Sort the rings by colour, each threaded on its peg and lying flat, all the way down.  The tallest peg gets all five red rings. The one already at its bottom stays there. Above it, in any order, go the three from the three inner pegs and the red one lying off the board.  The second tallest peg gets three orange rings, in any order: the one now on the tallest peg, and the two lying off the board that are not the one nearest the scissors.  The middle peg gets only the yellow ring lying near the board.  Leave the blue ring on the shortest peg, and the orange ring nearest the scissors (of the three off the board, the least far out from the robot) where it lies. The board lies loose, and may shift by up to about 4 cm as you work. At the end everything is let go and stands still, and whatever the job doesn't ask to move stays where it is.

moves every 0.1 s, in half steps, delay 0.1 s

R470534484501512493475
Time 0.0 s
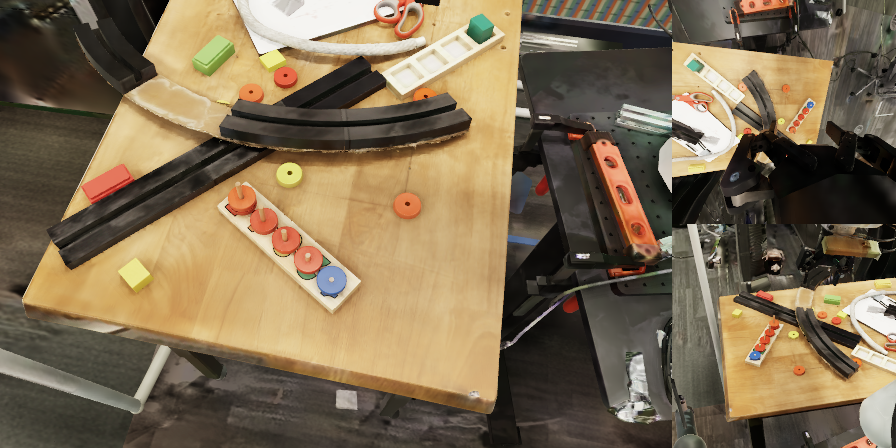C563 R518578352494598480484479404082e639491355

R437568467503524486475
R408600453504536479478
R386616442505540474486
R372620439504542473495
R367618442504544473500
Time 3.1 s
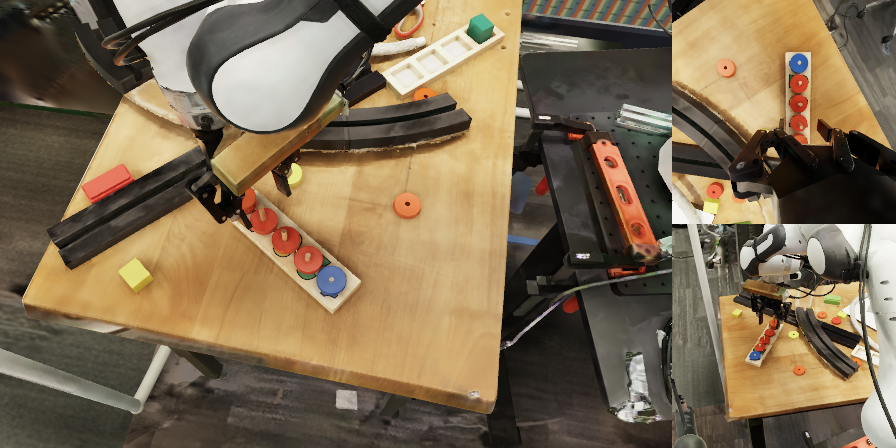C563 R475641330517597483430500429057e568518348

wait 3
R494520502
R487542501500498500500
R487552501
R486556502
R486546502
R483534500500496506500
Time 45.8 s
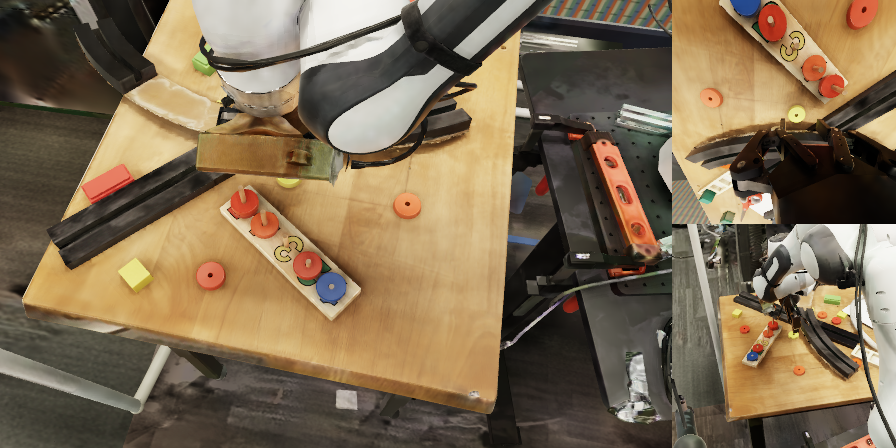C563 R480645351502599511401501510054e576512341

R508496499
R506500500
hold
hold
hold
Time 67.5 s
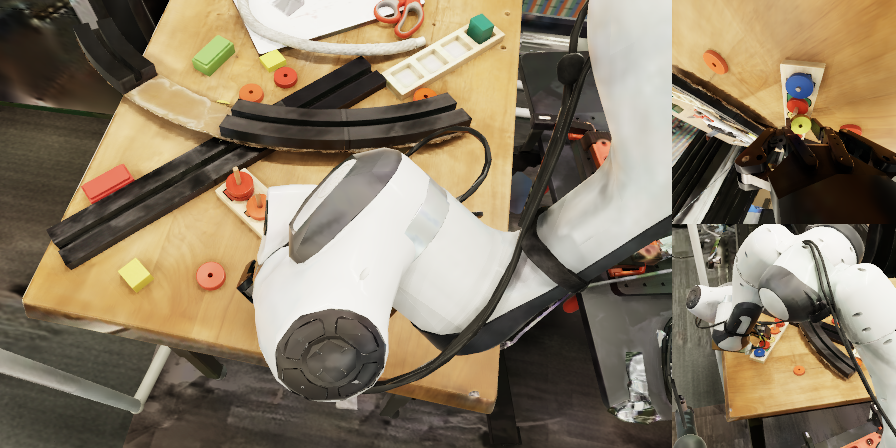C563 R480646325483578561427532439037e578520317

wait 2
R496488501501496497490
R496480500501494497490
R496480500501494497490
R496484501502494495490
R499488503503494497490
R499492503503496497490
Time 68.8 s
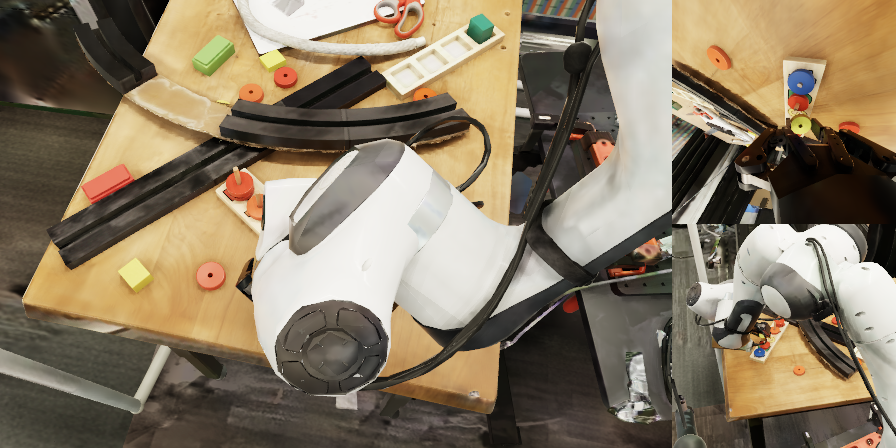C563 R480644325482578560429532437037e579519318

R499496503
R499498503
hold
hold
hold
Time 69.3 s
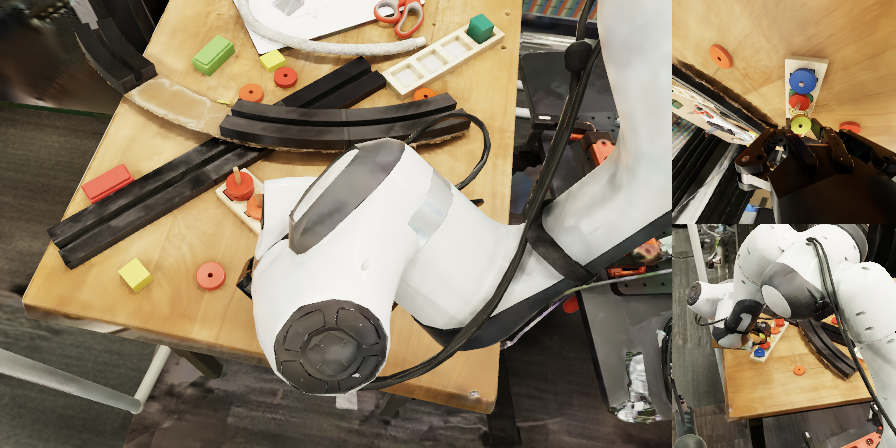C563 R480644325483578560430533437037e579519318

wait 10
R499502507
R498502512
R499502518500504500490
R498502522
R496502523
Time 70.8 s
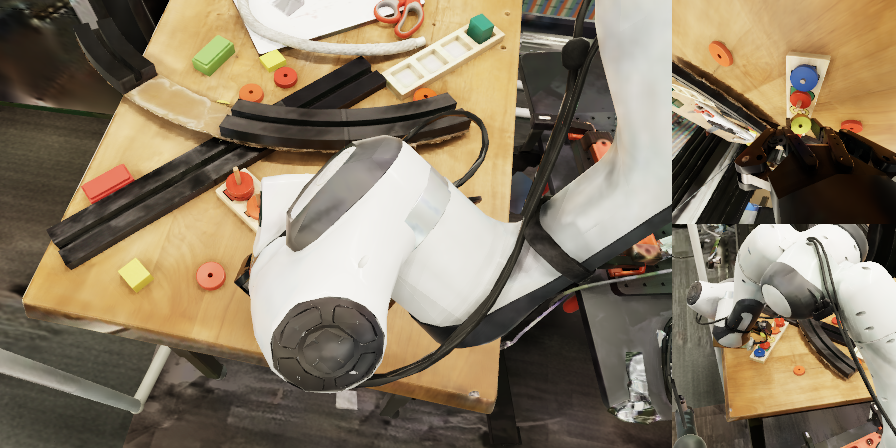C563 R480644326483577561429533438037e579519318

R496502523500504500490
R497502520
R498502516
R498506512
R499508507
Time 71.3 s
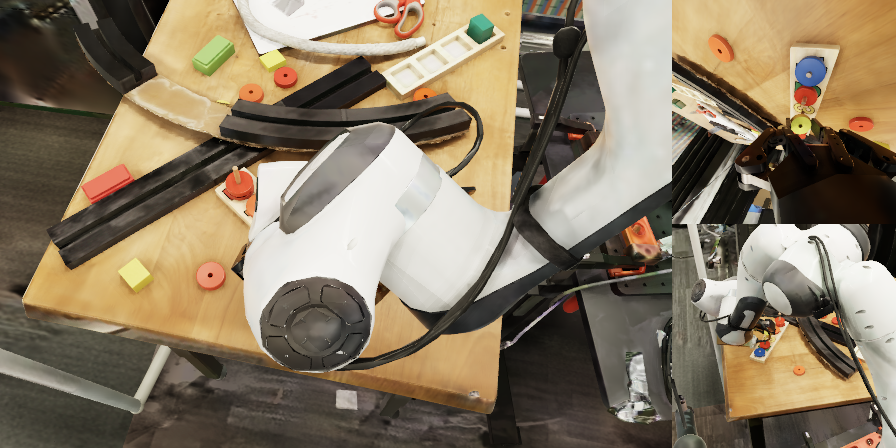C563 R479644329484577561428533439037e578519319

R501512502
R502514499
R502514499
R501514497
R499512498
R499512498
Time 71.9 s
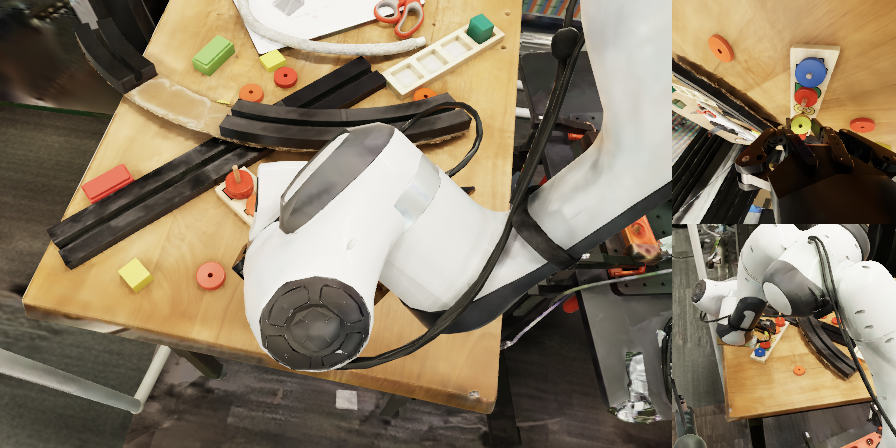C563 R479644330484577561428534439037e578519319

R499510498
R499510498
R499510498
R499510498
R499508498
R499508498
R499508498
R499508498
R499508498
R499508498
R499508498
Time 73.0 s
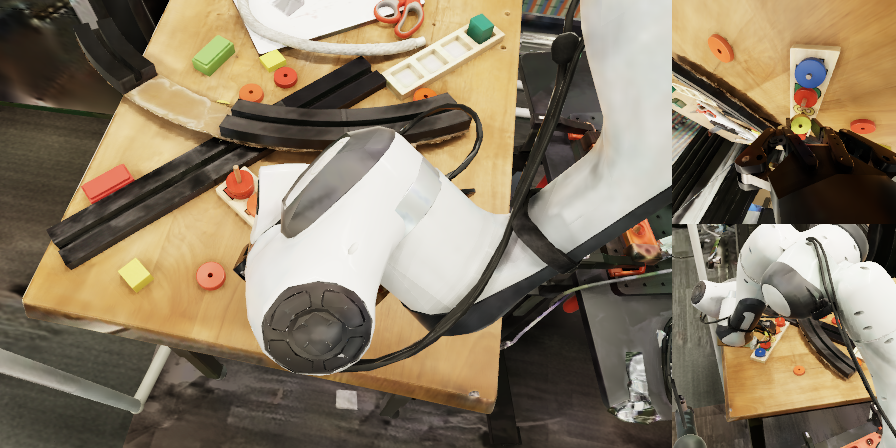C563 R479644330484577562428534439037e578519319

R499506496488500498490
R500504496480500497490
R502504495464500495490
R509504494451500492490
R516506496444500488490
R522506496441500487490
R524508495440498490490
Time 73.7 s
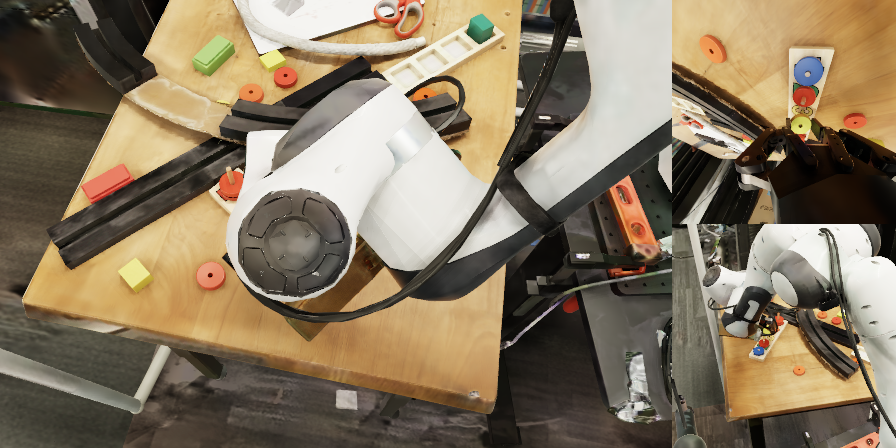C563 R477644329486588546429523434037e577516325

R527510491442498489490
R529516486446496489490
R531518481451496490490
R527510481465496493490
R522502485479496496490
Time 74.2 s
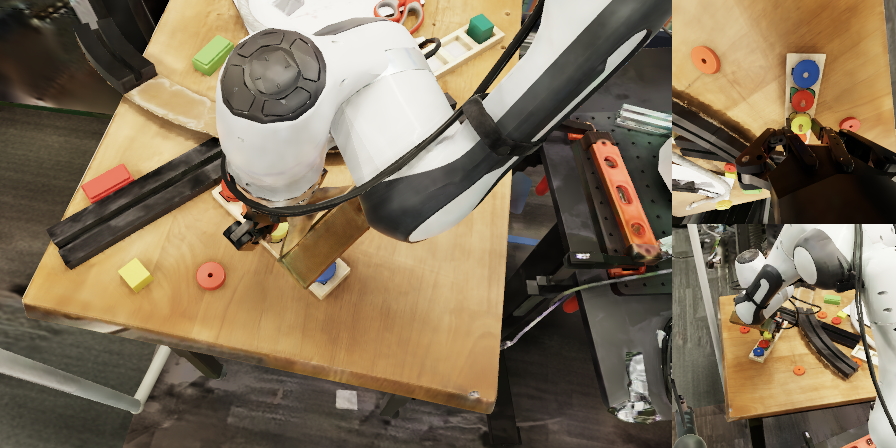C563 R478649328492599515430505429037e575513337

R516498487488496498490
R514498486491498499490
R513502488494498500490
R510506494494498500490
R509508494
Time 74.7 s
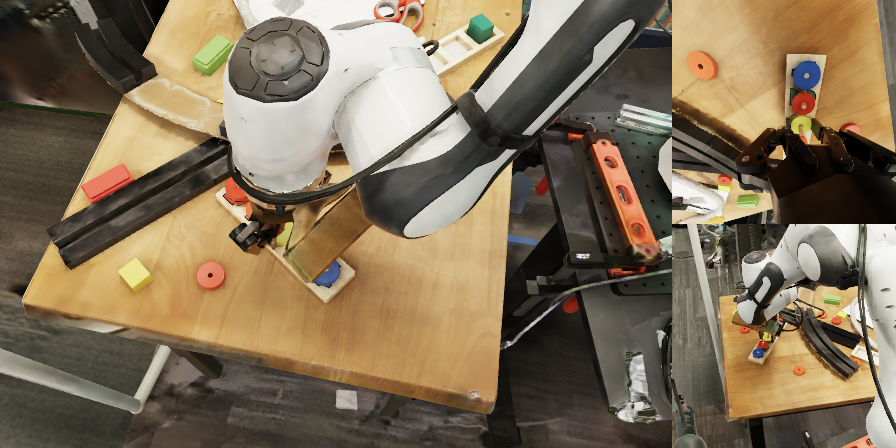C563 R480651327492599510430501428037e575513339

R511508496
R511508496
R511508496
R511508496
R511508496
R511508496
R511508496
R511508496
R509502496495500498540
R506496498495500498540
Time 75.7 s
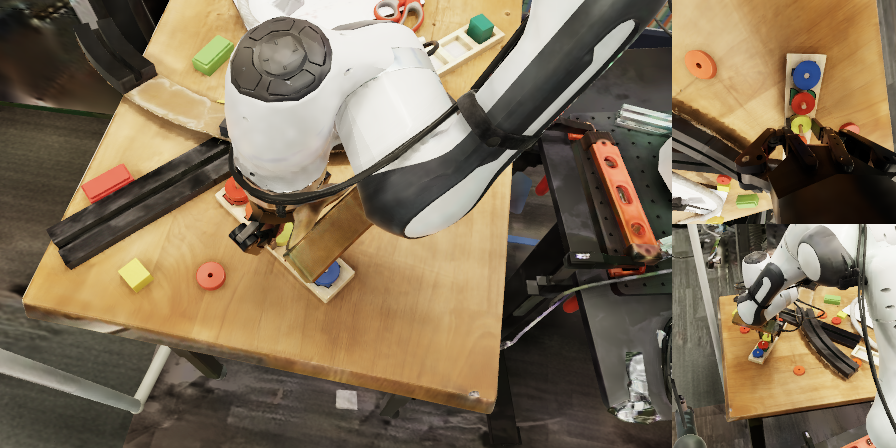C563 R479651327491599509431501428037e575513339

R506466498491500495540
R505432496488500492538
R513402499484500487530
R522380502483500483522
R566394514481498480514
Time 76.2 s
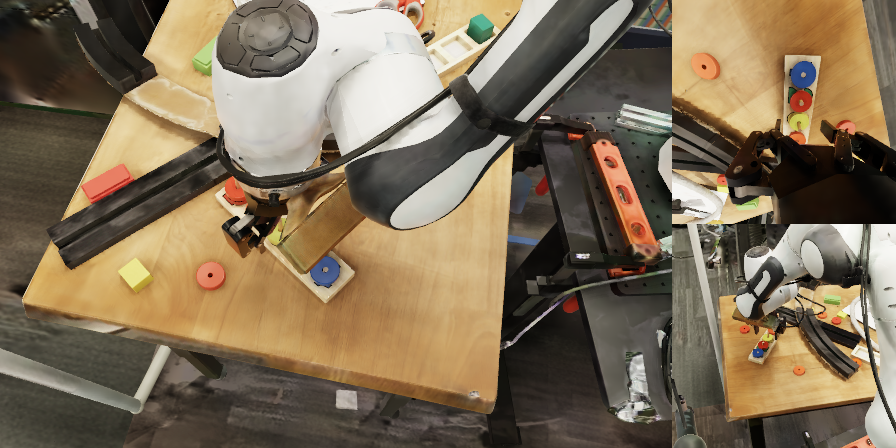C563 R479647327495600505430500429071e576512341

R608416523478498478506
R649446533478498478500
R676464537478498477500
R691472540478498477500
R692472539477498479500
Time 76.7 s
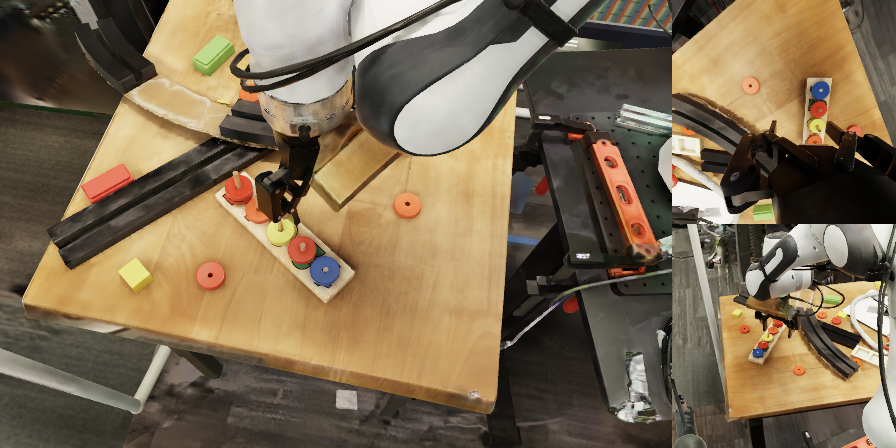C563 R495638332507600494430501429081e586504347

R668492532480498482500
R641512523484500487500
R597540511488500492500
R558562500492498497500
R531566496
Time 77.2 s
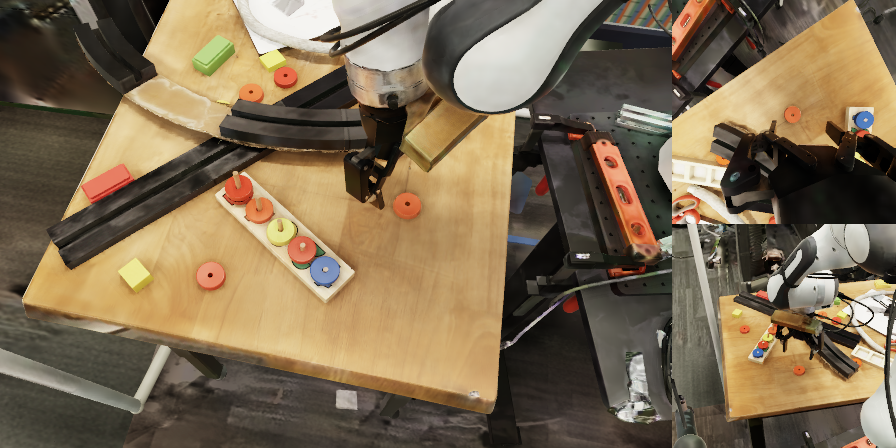C563 R519643338517597485430502429081e594499351

R515564494
R506548493
R502532495
R500512496
R498498494
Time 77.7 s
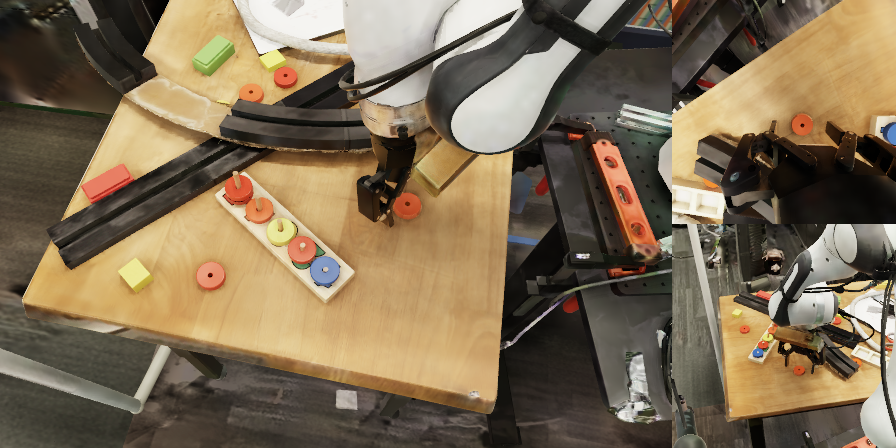C563 R522655339518597486430502428081e588502350

R495490493
R495486493
R495486493
R497488497
R499488498
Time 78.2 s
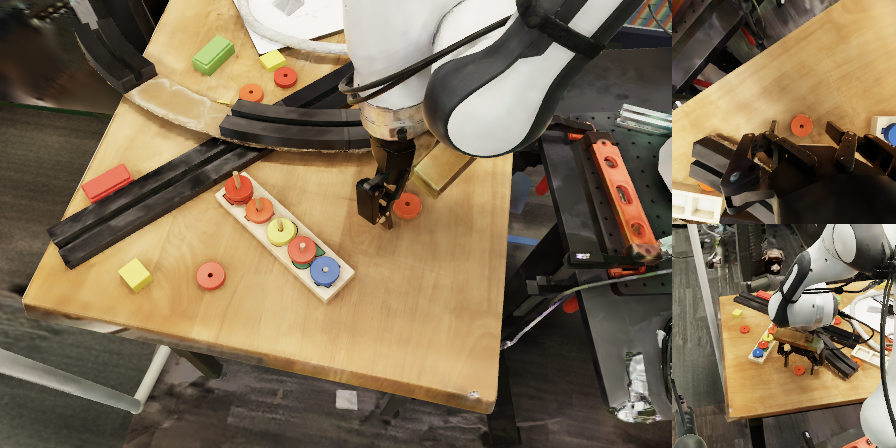C563 R522655338518597484430501428081e587502350

R502490499
R504492499
R506494498
R508496499
R509498501
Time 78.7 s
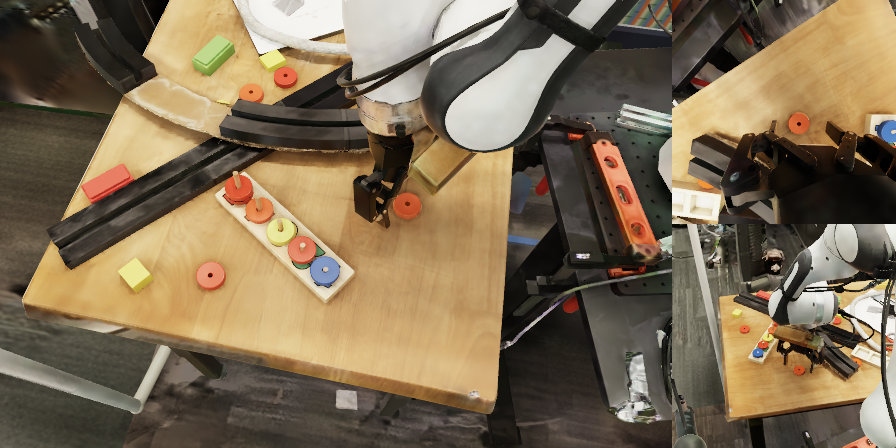C563 R521654338516597483430500428081e588502351

R509500501
R509500501
R507500501
R504500500
hold
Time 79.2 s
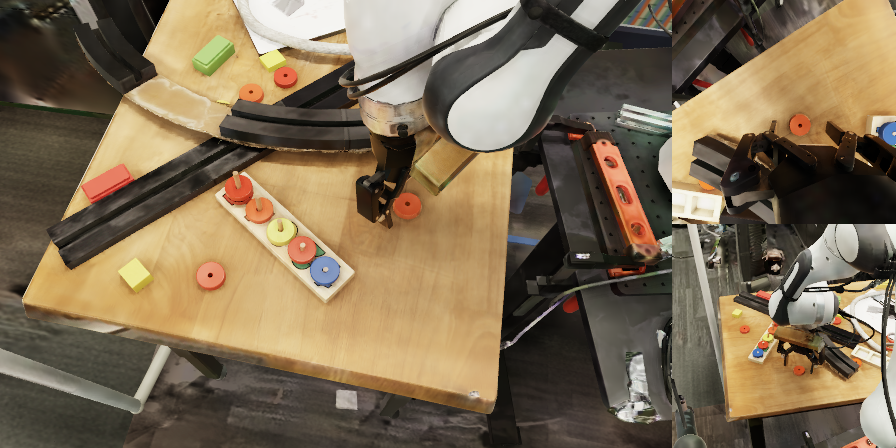C563 R522654338517597483430500428081e588502351

hold
hold
hold
R500500500500502500460
R500500500500502500460
R500498500500500500460
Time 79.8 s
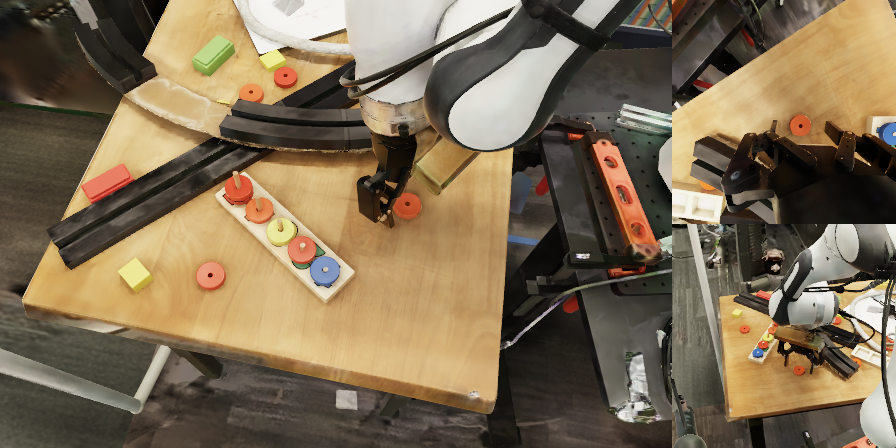C563 R522654338517597483430500428075e588502351

R499498503500500500460
R499498503500500500460
R501498502500500500460
R501500502500500500460
R501500502500500500463
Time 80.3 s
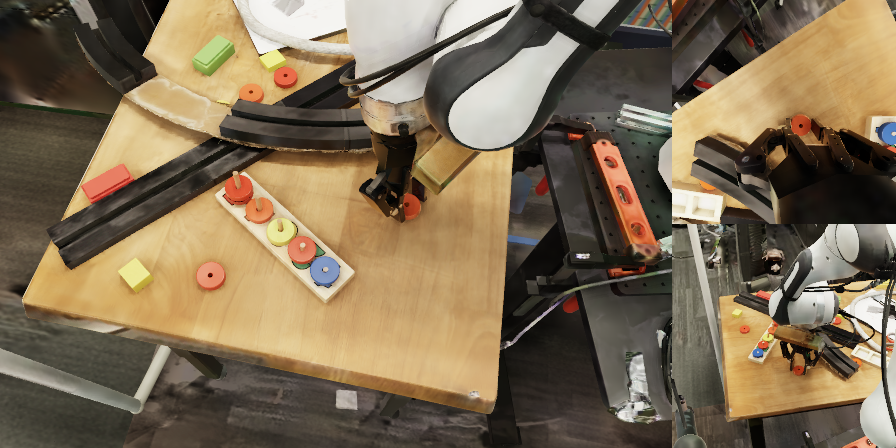C563 R522654338517597483430500428037e589502351

R499480503500500500463
R498458501500500500463
R470428495512500502490
R442406489523500504490
R411396482535500506490
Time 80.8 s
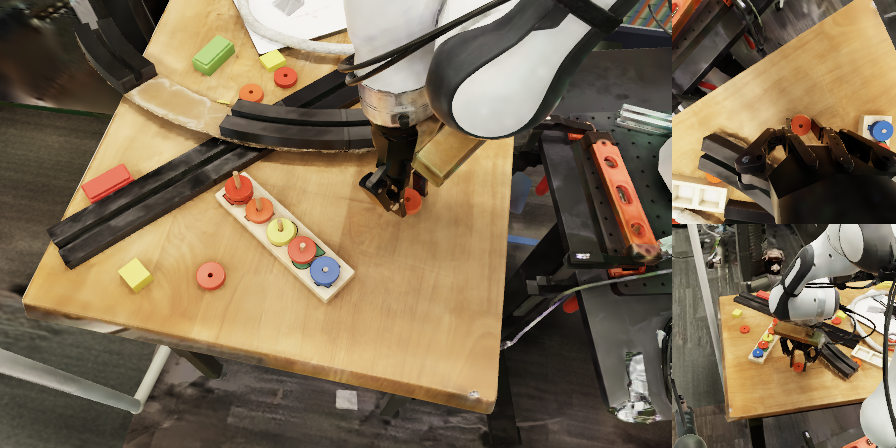C563 R521648338517597484430501428037e591500350

R390394473541500505490
R366422468547500505490
R345450468550502506490
R324484465552502507490
R310512462552502505490
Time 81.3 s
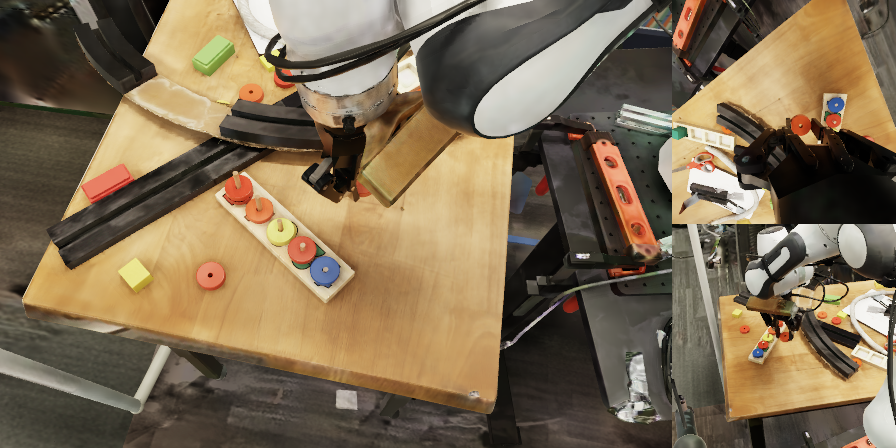C563 R503628332513599508431515429037e593500346

R315540464552502505490
R325556467549502504490
R370574483543500504490
R412584495534500504490
R445578513524500506490
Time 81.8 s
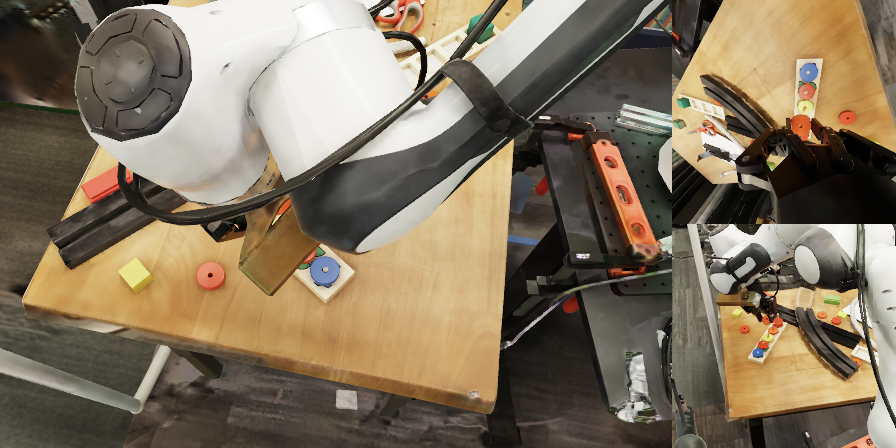C563 R479631327511594533431531434037e575514336

R464566523517500504490
R471542518510500504490
R471526507507500506490
R471518497506498509490
R472516494506498509490
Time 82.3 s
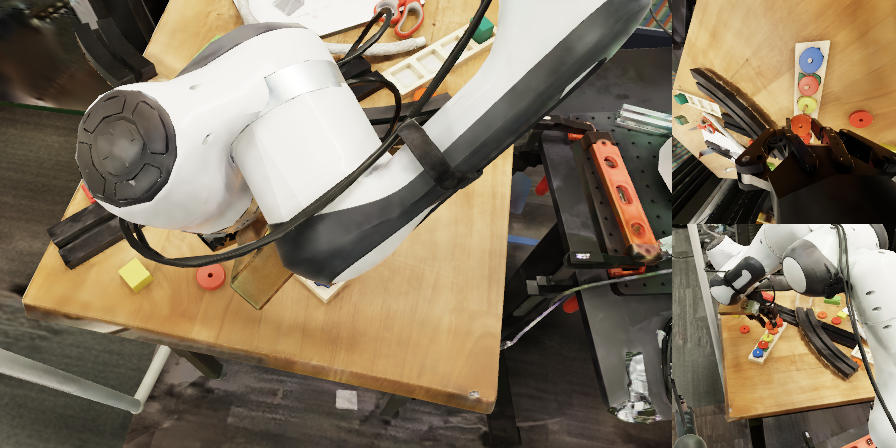C563 R477639331513591539431536437037e570520333

R474516493505498507490
R474518493505498507490
R477518492505498507490
R484516491
R490510496
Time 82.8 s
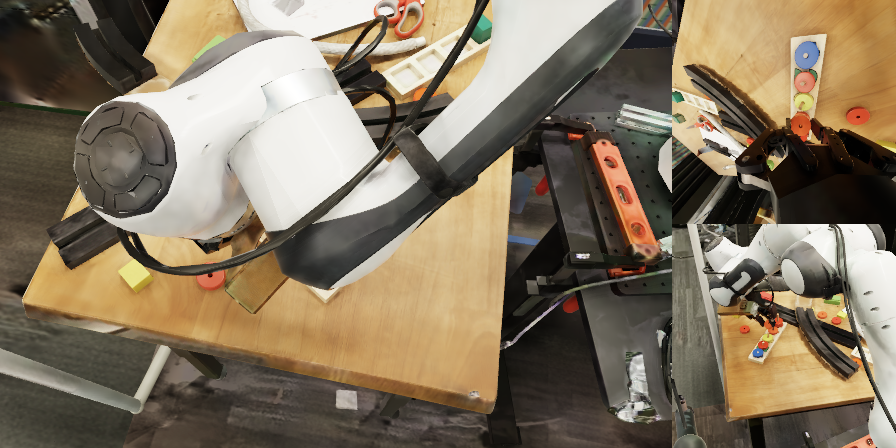C563 R474640330510591540430535438037e569521333

R495504498
R497498503
R500494504
R501494504
R504496500
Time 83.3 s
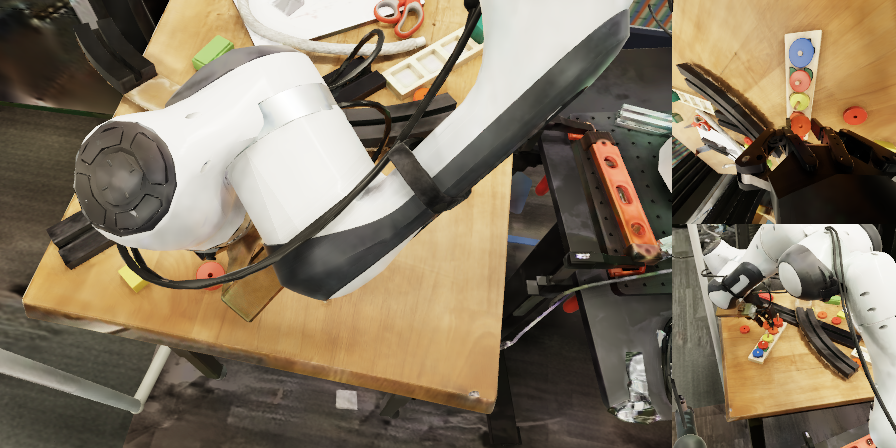C563 R473642330509591541430535438037e568523332

R506498500
R506498500
R506498500
R506498500
R504498500
R504498500
R504498500
R504498500
R504498500
R504498500
R504498500
R504498500
R504498500
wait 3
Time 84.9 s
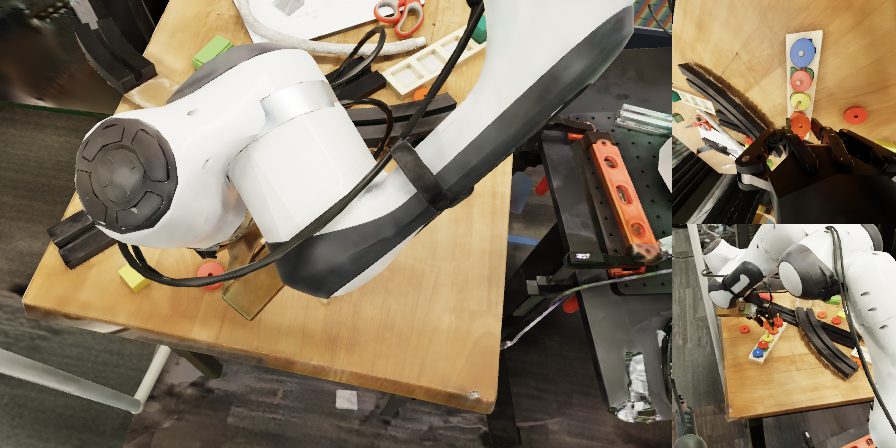C563 R473641330509591541430535438037e568522332

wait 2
R500500504498502501490
R499500509
R498500516498504501490
R496500521
R494500524498506501490
R494502524498506501490
R496502521
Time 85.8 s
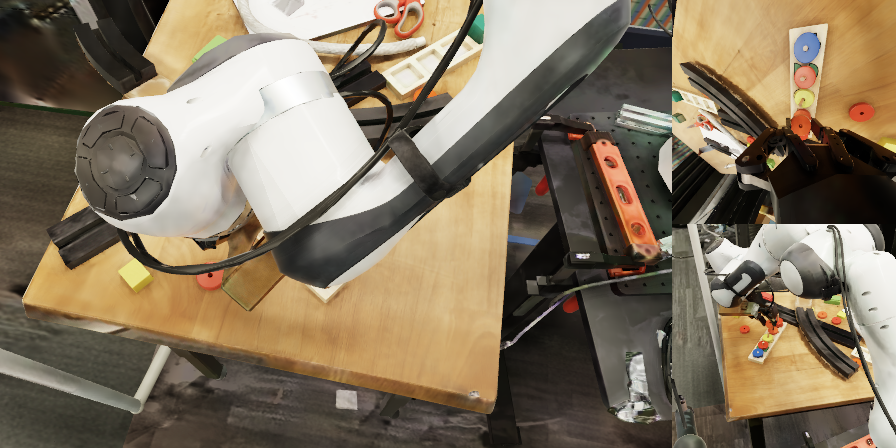C563 R473641333510591541429536439037e568522333

R496504517
R497506510
R498510505
R497512499
R496514495
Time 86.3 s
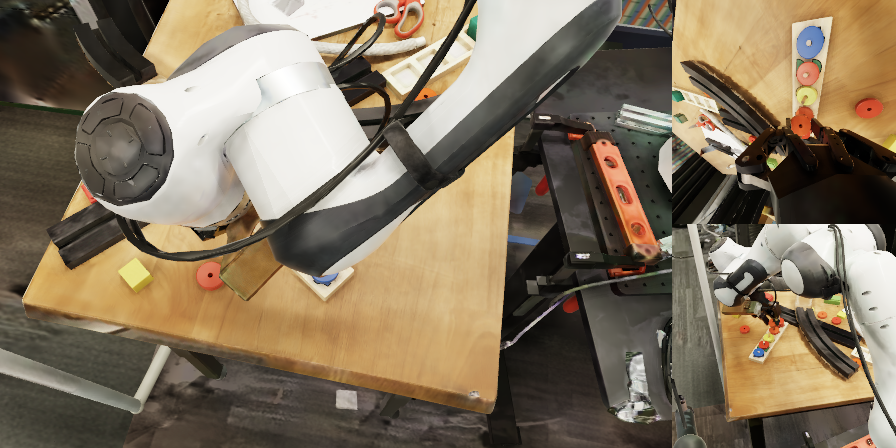C563 R473641335511590542428536440037e568522333

R496512495
R496512495
R494512496
R494512496
R494510496
R494510496
R496510495
R497508497
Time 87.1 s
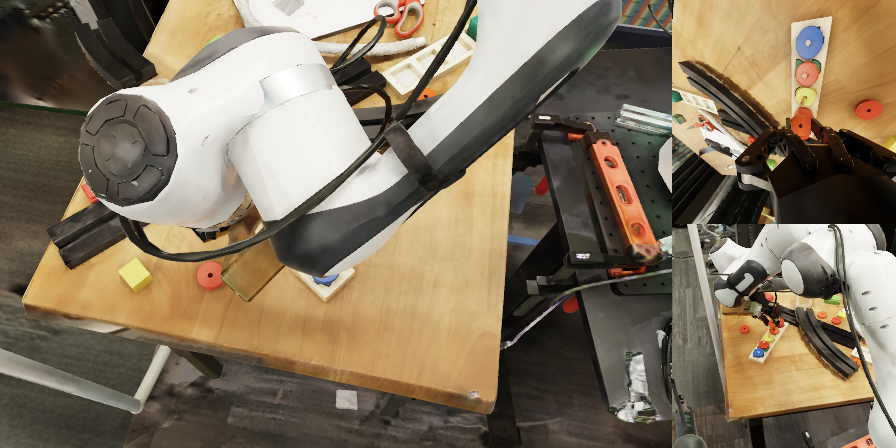C563 R473642335510591541428535440037e568522333

R496508500
R496506500
R496506500
R496506500
R496506500
R496506500
R497504497490500497490
R499502496481500497490
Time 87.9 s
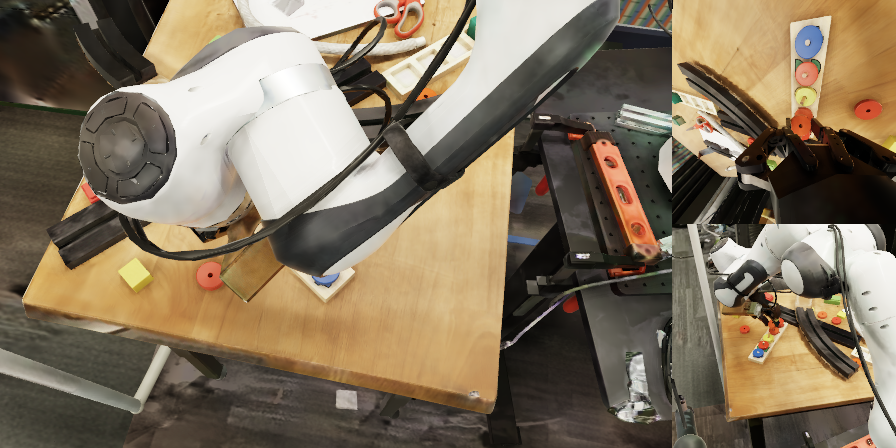C563 R473642335510591540428535440037e568522334

R500502496468498496490
R501502493457496496490
R506502493448496495490
R513502495447496496490
R517506493447496496490
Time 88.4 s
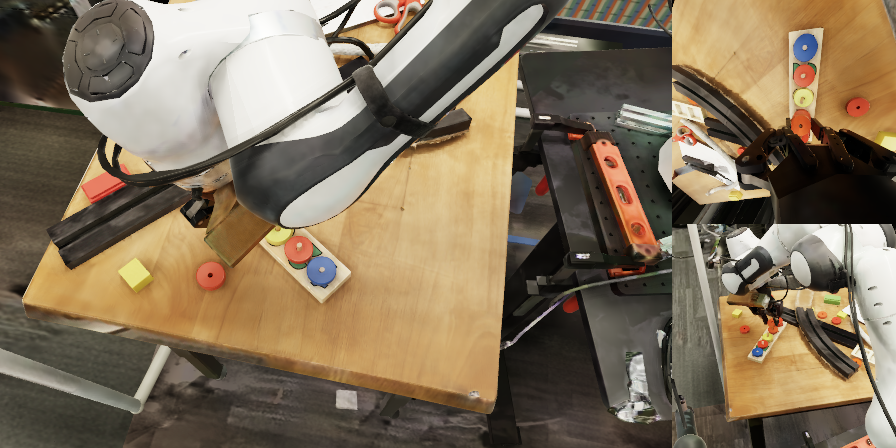C563 R472642334513597519428523435037e567521340

R520506492448494495490
R523512487455494494490
R526514483464492495490
R522514478471492497490
R519506477480492497490
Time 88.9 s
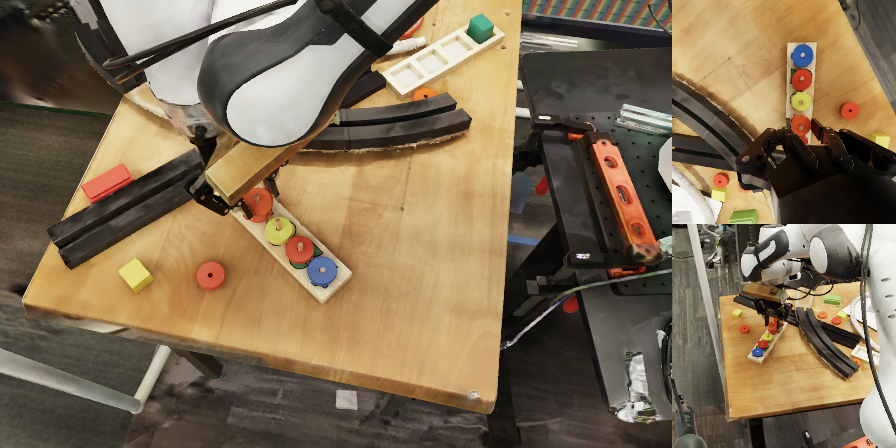C563 R473645334516598490429504430037e566521350

R513504480488494498490
R513502484495496498490
R512504487
R510506487
R510506487
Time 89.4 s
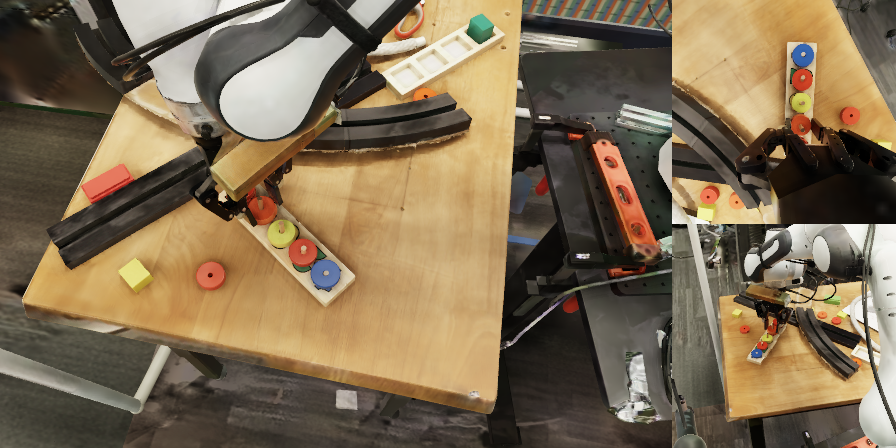C563 R474648333517597484429501429037e565522352

R510506487
R510506487
R510506487
R510506487
R510506487
R510506487
R510506487
R507502491497496499514
R506498493497496499514
R504464494497508499514
R504430494498522501509
R503394497500534500500
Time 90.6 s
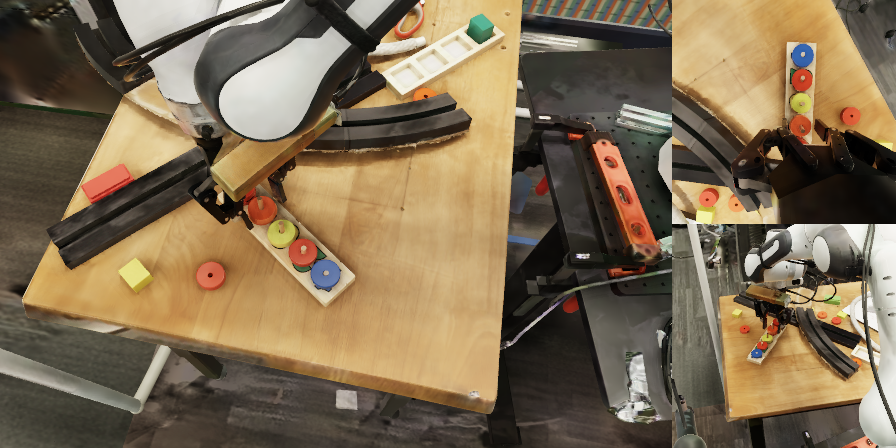C563 R474648333517597483428500431050e566521352

R506370500502542499500
R512378534501552497500
R519396568502558495500
R519432611501562493500
R518458637501564491500
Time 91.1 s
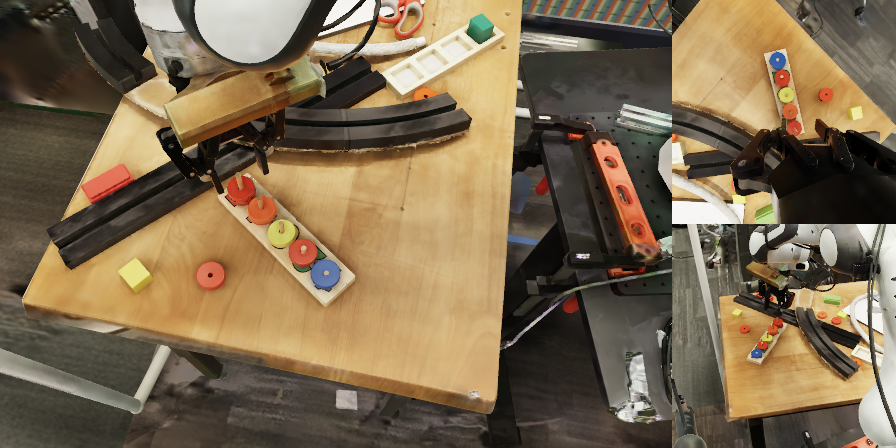C563 R468632338508597478411497454051e571515354

R514476647499566492500
R508482648500566494500
R504482643500568494500
R496482640500566496500
R492494624500562496500
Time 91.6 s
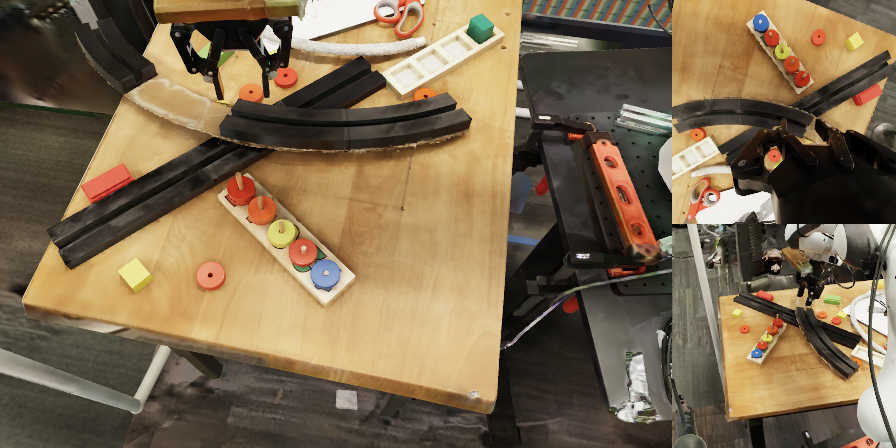C563 R467630368500597476400499494051e573514361

R484506610501558497500
R484534569499540498500
R486556536499524498500
R490574506499512496500
R490580496500506496500
